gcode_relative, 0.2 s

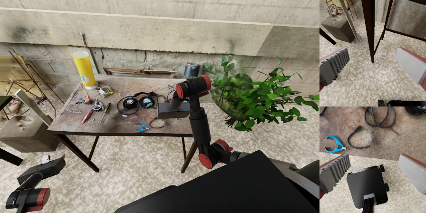R 470 -223 147, 34 -8 -94, -26 -97 -1, 70. L 556 409 -46, 75 3 -66, 2 -100 -1, 70. Base. Head -20 48. Camera 107 -20 684, 63 -25 -74, -35 -94 2

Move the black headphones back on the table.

M100 (base) 9.5 0.4 0.7
